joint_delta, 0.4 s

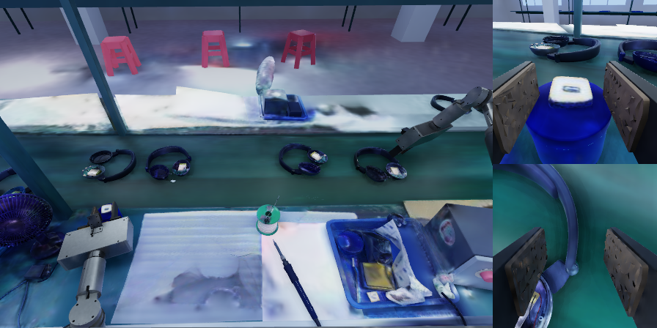R joints 137 -69 -61 -42 30 85 -43, 771 -579 49, 33 15 -93, 40 -92 0, 40. L joints 104 95 -52 -100 85 65 -105, 496 414 61, 93 34 -14, 34 -94 0, 44. Torso joints 142. Base. Camera 81 0 623, 74 0 -68, 0 -100 0

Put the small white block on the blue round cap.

L506500500461492502539499 B500500500
